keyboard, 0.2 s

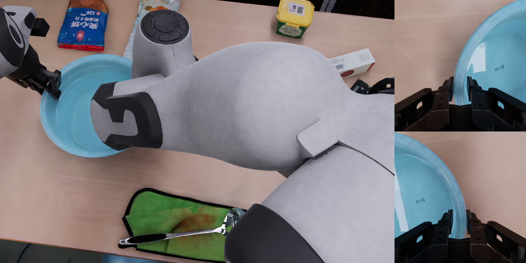R -102 798 381, -17 98 5, 96 18 -23, 20. L -328 797 436, 17 98 -3, 96 -18 -23, 20. Camera 888, 0 92 39, 100 0 0

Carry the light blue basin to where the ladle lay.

R> r1 w1 z29 L> r1 w1 z29
